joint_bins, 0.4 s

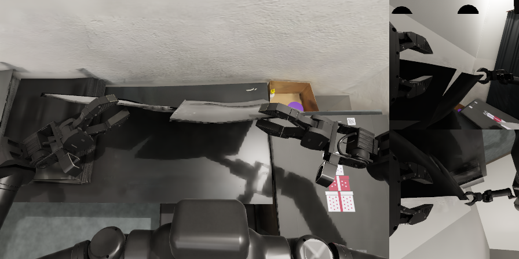R joints 104 -75 -106 -128 -19 -41 19, 353 -153 446, 39 91 -16, 29 5 96, 61. L joints 117 68 118 -119 19 -45 -4, 380 237 467, 59 -81 0, -18 -13 -97, 66. Camera 145 -7 1083, 26 6 -96, 1 -100 -6

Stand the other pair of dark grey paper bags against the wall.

125 109 104 131 81 180 178 131 137 165 163 152 180 159 46 134
